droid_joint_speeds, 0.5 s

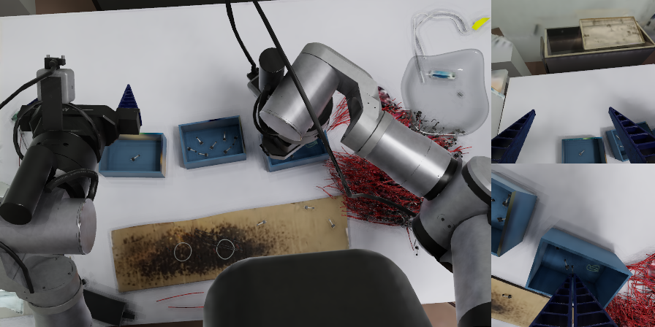R joints -53 -23 43 -82 -46 97 -71, 368 -90 49, 1 2 -100, 54 -84 -1, 4. L joints -9 8 8 -138 16 84 91, 441 219 228, 81 -13 -57, -13 -99 4, 103. Camera 135 18 1128, 19 -2 -98, -9 -100 0

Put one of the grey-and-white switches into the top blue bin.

[0.00, 0.04, 0.03, 0.14, 0.02, -0.10, -0.01, 1.00, 0.00, 0.00, 0.00, 0.00, 0.00, 0.00, 0.00, 0.00]
